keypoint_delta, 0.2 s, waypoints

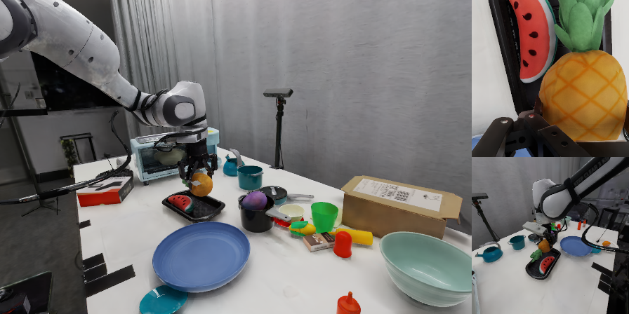R -142 328 756, 1 100 1, 80 -1 60, 72. Camera 440, -2 29 96, 100 5 0

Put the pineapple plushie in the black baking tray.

R511501505528500521466502472
